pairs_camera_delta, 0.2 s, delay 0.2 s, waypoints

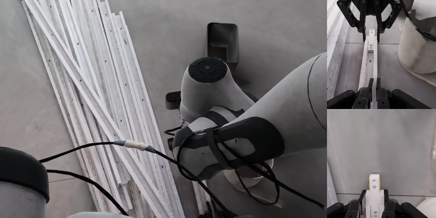R 78 119 902, 0 54 84, 98 -16 10, 33. L 116 240 839, -11 -43 90, 99 -16 4, 9. Camera 883, 0 -43 -90

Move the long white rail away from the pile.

R: position x=+5 y=+25 z=-13 rotation rx=-2.2 ry=+1.0 rz=-2.1 grip=-33 | L: position x=-4 y=-15 z=+9 rotation rx=+0.2 ry=-2.2 rz=-0.9 grip=-9
